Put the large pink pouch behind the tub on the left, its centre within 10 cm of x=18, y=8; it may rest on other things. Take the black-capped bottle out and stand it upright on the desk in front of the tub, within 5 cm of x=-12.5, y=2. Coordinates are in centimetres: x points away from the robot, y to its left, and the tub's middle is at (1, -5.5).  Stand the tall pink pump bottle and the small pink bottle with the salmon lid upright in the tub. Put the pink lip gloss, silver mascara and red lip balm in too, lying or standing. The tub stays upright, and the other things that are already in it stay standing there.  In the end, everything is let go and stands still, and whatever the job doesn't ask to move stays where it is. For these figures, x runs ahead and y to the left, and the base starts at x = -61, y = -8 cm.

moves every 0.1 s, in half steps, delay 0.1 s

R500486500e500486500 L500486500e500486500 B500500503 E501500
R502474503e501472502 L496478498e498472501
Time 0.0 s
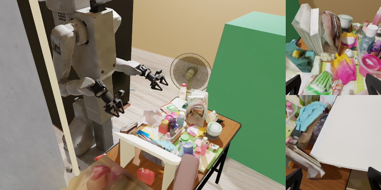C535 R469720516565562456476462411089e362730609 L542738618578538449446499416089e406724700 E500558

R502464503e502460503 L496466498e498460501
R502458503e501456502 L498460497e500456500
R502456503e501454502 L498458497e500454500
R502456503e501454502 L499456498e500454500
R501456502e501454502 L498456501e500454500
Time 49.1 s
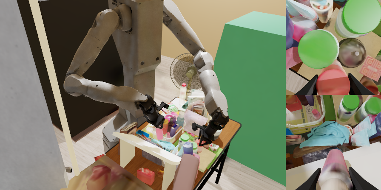C535 R523722494535591522564494424038e407679529 L585755497462592507516499599041e595675597 E500558

L495416582499534497490
L465444570498528499490
L447472556500522500490
L433490549503520502490e523490524
L450492537503514502490e523482512
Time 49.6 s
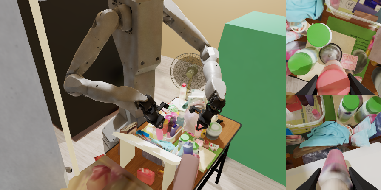C535 R523722494535591522564494424038e408679529 L580740512466593515539500592041e608673611 E500558

L458482528499514502490
L464468519496514500490
L452472531498516499490
L458484528500512500504e518480502
L451492528502514501490e518478497
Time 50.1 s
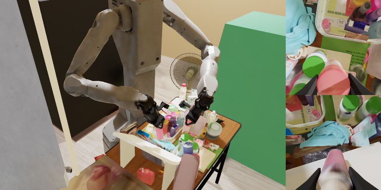C535 R523722494535591522564494424038e408679529 L566738520467592519550500586041e611672614 E500558

L451492532502514501493
L449484527498514499493
L459488523498512499493
L454504527500510500490e506488494
L446512532502510501490e504490493
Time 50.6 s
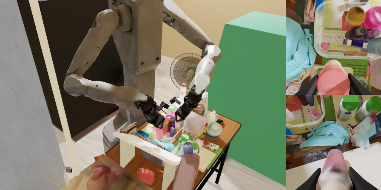C535 R523722494535591522564494424038e408679529 L553738527468592523560500580041e612671614 E500558

L441514536500510500490
L453498517499506502490
L453510517500508500490
L454520523500508500490e490502489
L456522524500508500490e492500490
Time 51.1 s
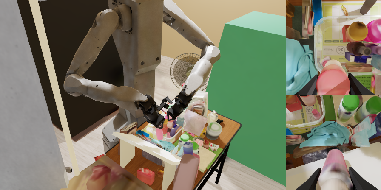C535 R523722494535591522564494424038e408679529 L542742533470592525565500576041e611672613 E500558

L463516521502506501490
L472506510
L483508504
L491512503
L497512501e497496493
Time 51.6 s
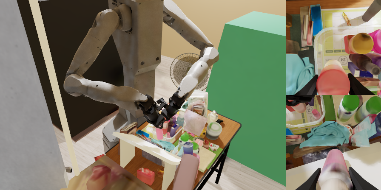C535 R523722494535591522564494424037e408679529 L535747537470592526567500574041e609673612 E500558

L497516505e499496494
L498514503
L499508497
L499506494
L497502498
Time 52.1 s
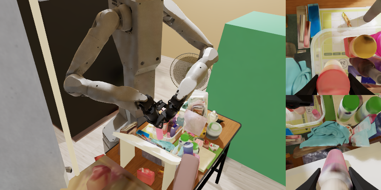C535 R523722494535591522564494424037e408679529 L534752539470592527567500574041e608674611 E500558

hold
L498496499
L500496500
L500496500
L500496500
L500496500
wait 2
L498512503500502500490
L496528507500504500490
L494542506
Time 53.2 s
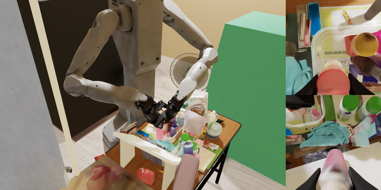C535 R523722494535591522564494424037e408679529 L534753538471592526568500574041e607674611 E500558

L495550508
L495552508
L495548504e473528509
L496544502e472528510
L493540507
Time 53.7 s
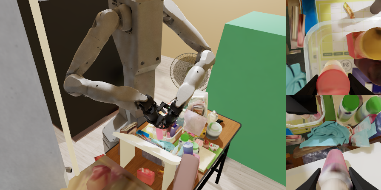C535 R523722494535591522564494424037e408679529 L534765538472592527568500573041e603678611 E500558

L495530508
L496524502
L497520501500500500504
L497512501500500500490
L499510502500500500493
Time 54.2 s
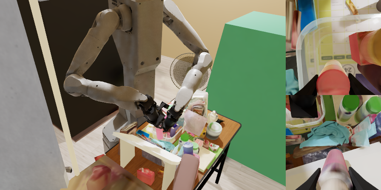C535 R523722494535591522564494424037e408679529 L534772539471592527568500573041e599682612 E500558

L499512502500500500493
L496510502500500500493
L497512505e487510506
L498514503e487512506
L494514506
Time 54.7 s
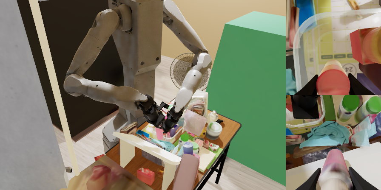C535 R523722494535591522564494424037e408679529 L534774538471592526568500573041e598683612 E500558

L497506505
hold
hold
hold
L500498500500502500514
L500498500500500500508
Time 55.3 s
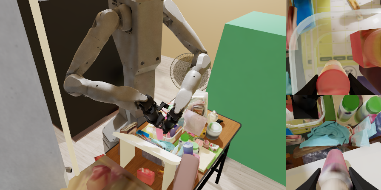C535 R523722494535591522564494424037e408679529 L534776539471592527568500573042e597684613 E500558

L500498500500500500505
hold
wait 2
L498476499
L500454500
L500432500
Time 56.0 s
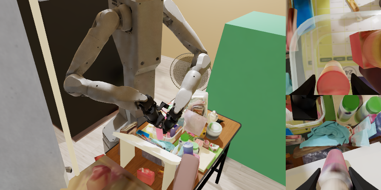C535 R523722494535591522564494424037e408679529 L533774540471592528569500573049e598684613 E500558

L509422497
L527422498498490499500
L536426507498482499500
L534450514501484498500
L542458520501482498500
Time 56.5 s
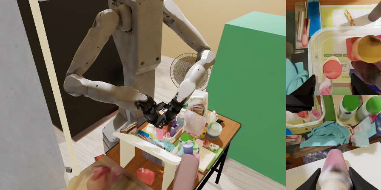C535 R523722494535591522564494424037e408679529 L535757540469592525564501577049e606679617 E500558

L546452520499476497500
L548442526498474499500
L541464517500482500500
L544474524502482501500
L550470525501476503500
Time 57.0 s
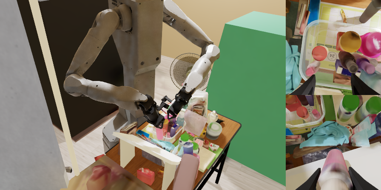C535 R523722494535591522564494424037e408679529 L545746544466592518549501587049e615674628 E500558

L552464531501474503500
R507502514499496502490 L567474533502472501500
R514504530499494502490 L567478536502472504500
R518504535499492502490 L561480539502474504500
R525506547500490504490 L563484538502474504500e521482575
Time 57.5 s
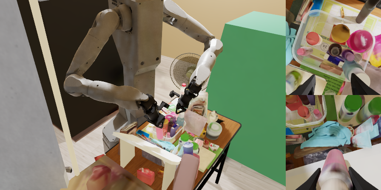C535 R524723496533592522566494425037e408679529 L557739549460591510529502596049e623669641 E500558

R531508558498490506490 L562482537502474504500e518480576
R541506569497488505490 L561484542502474504500
R529500547499492502490 L540494533503484502500
R528502542499492502490 L542492532503484502500
R531506548497490505490e525502490 L548482526501478503500
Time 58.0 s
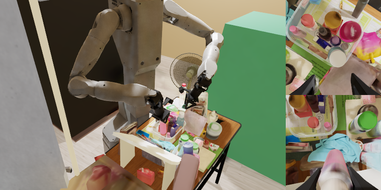C535 R531726510527593524572497431037e413682529 L570735557456590503510502600049e627664657 E500558

R535508563498488506490e534502488 L558476532500474504500
R527500546500492504490 L551488531502482501500
R532500539497492501490 L549492531504484500500
R533510548496492502490 L548486529502478504500
R538518563498490503490 L555480533501474506500
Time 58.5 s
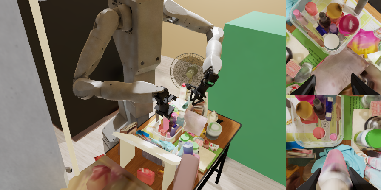C535 R536729521520595524577500436037e419683528 L581731562454588495493502600049e630658668 E500558

R531512551501492503490 L551488531502482501500
R532516539e527504498 L547490530503484499500
R529524528e524504499 L540486526501482503500
R525526528497500501490 L539484525502482504500
R521524523 L543490525502484501500e499478538
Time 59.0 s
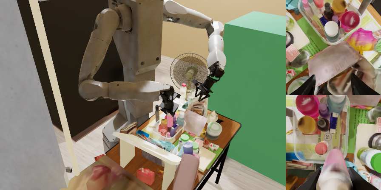C535 R543734533517595524580501440037e426686529 L591727567452587487476502597049e632651678 E500558

R520520525 L531492518502488501500e498486529
R512520518 L519498519502490501500
R505520510 L512500518503492502500
R501518506 L515496514502494501500
R501518503 L517494511502494501500
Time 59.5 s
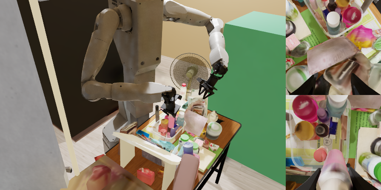C535 R546739536517596524580501440037e429688531 L598725571453587483468501595049e632647684 E500558

R501518506 L516494508500494500500
R501518506 L513494509500494500500
R503516507 L515496510502494501500
R501510506 L509496508
R501504506 L505498503
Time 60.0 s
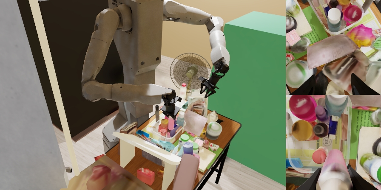C535 R546743536517596524580501440037e429689532 L601724572453586481464500593049e632645686 E500558

R501502503
hold
hold
hold
hold
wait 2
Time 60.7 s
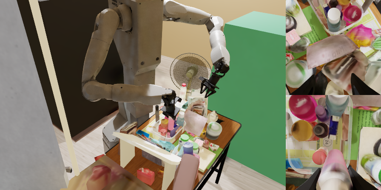C535 R546743536517596524580501440037e429689532 L601724572453586481464500593049e632645686 E500558

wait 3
R503516507
R507532512500502500490
R504546512
R498554511
R497556505
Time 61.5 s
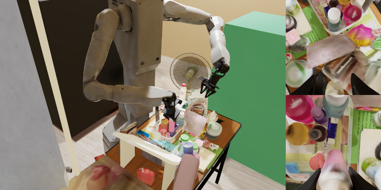C535 R548750538518596524580500440037e430691535 L601724573453586481463500593049e632645686 E500558

R497554501
R500550500
R501544503
R500532504
R499524502
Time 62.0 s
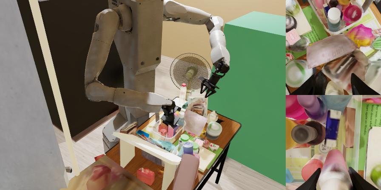C535 R547763537517596524579501439037e432694538 L601724573453586481463500593049e632645686 E500558

R501520503
R500514500
R501512503
R499512502
R499510502
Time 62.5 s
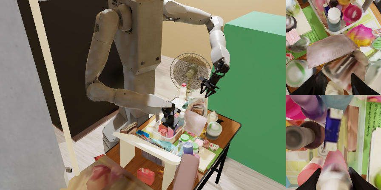C535 R547767537517596524579501439037e432695540 L601724573453586481463500593049e632645686 E500558

R499510502e501506513
R500512500e503506514
R501512506
R500506504
hold
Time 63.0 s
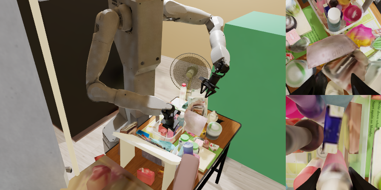C535 R547770538517596524579501439037e433696542 L601724573453586481463500593049e632645686 E500558

hold
hold
hold
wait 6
R500498500500500500514
R500498500500500500512
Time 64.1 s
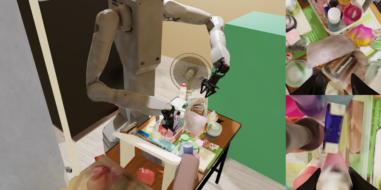C535 R547771537517596524579501439038e433697542 L601724573453586481463500593049e632645686 E500558

R500498500500500500509
hold
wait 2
R500476500
R500452500
R501430498
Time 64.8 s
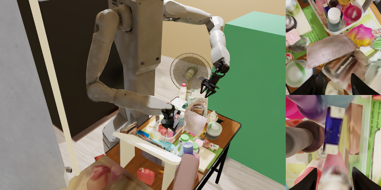C535 R548769539517595524580501440048e433696542 L601724573453586481463500593049e632645686 E500558

R500420493
R483420486
R468422491499504497500
R444446495502506497500
R427468496505506496500
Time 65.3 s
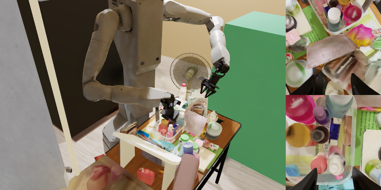C535 R546749538520595524579499439048e427692538 L601724573453586481463500593049e632645686 E500558

R415486502506506499500e412484522
R435496505504504500500e438490522
R439492506506506499500
R434484507507506497500
R427474503505506496500
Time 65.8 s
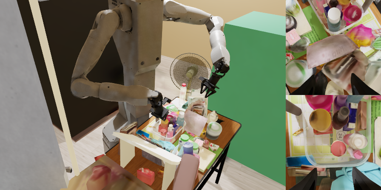C535 R530744538524593527576499435048e410688540 L601724573453586481463500593049e632645686 E500558

R435492501
R437492502503504499500
R433484500505506496500
R423478505507506497500
R433492504504504500500
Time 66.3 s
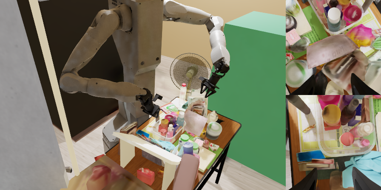C535 R516738538530591529573498431048e394681543 L601724573453586481463500593049e632645686 E500558

R436492504504504500500
R431486500506506499500
R421482504507506497500
R432492502
R432498499504504500500e447448516
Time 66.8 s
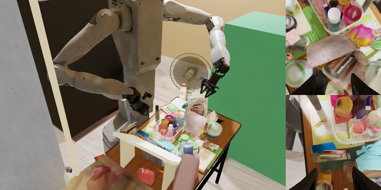C535 R500735537534589531569499428048e378669545 L601724572453586481463500593049e632645686 E500558

R431494496507506497500e443438515
R418494497508506495500
R421504504506504502500
R424508492503504502500
R429508485506504499500
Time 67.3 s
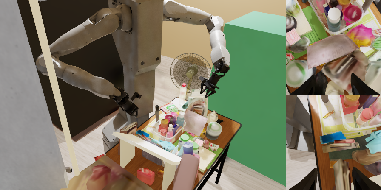C535 R486734535538587532566499425048e366654547 L601724572453586481463500593049e632645686 E500558

R422510481507506497500
R432514487505504503500
R433520483503504502500
R437520472504504498500
R427526469507506497500e489440488
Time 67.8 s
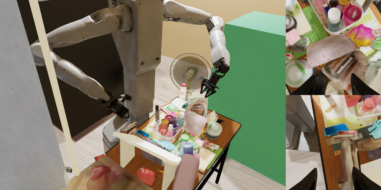C535 R474734530544583533563497422048e360637544 L601724572453586482463500593049e632645686 E500558

R437524476503504502500
R444526476504504498500
R438532474506504499500
R436534463506506499500
R448526469503506499500
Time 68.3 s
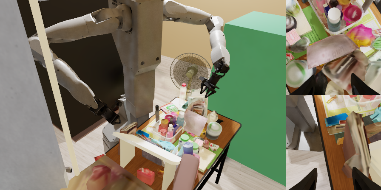C535 R461741524548580535561499420048e359628542 L601724572453586481463500593049e632645686 E500558

R455524471504506498500
R447526468505504496500
R441530462505506496500
R450528470503506499500
R456528476504506498500
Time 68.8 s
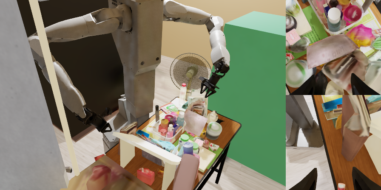C535 R448747514552578534557498418048e358628542 L601724572453586481463500593049e632645686 E500558

R454530472505504496500
R444536461505506496500
R460526467502506497500
R473530468502506494500
R474544467504506493500
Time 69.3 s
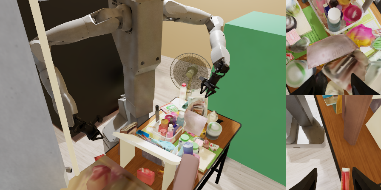C535 R437754508555575536555500416048e358636546 L601724572453586481463500593049e632645686 E500558

R472556455503510492500e519596541
R480544473503508495500
R495542478502506494500
R500548481503504495500
R502544463502506494500
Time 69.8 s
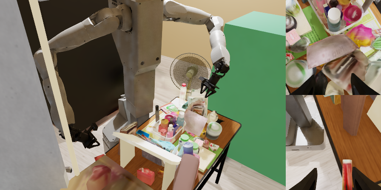C535 R431766503560571537552501414048e362652553 L601724572453586482463500593049e632645686 E500558

R506538473502504494500
R503532485
R501526487499502497500
R501520487499504497500
R501516491
